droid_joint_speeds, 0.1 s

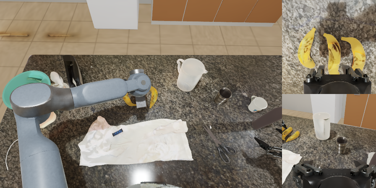R joints -129 52 109 122 51 -34 -51, 296 -461 238, 76 29 -58, 35 -94 -1, 103. L joints 148 65 -103 -91 28 -5 66, 582 46 70, 43 1 -90, -14 99 -5, 45. Camera 109 31 889, 49 0 -87, 0 -100 0

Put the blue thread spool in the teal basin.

[0.00, 0.00, 0.00, 0.00, 0.00, 0.00, 0.00, 0.00, -0.33, -0.21, 0.42, -0.36, 0.49, -0.25, -0.53, 0.55]
